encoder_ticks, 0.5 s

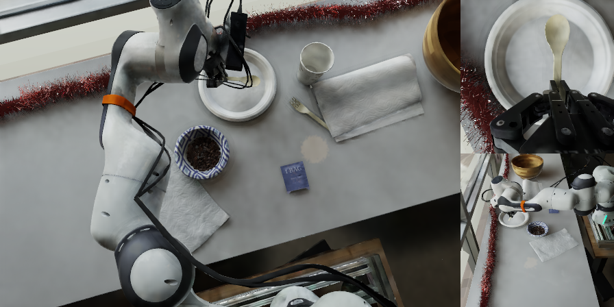R joints -122 -84 97 -88 68 98 -95, 654 6 58, -12 -24 -96, -93 37 3, 10. Camera 293 87 928, 17 -4 -98, -28 -96 -1
660,1097,3152,1050,2818,3162,971,10

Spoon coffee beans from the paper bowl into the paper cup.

647,1093,3171,1069,2778,3184,1020,0
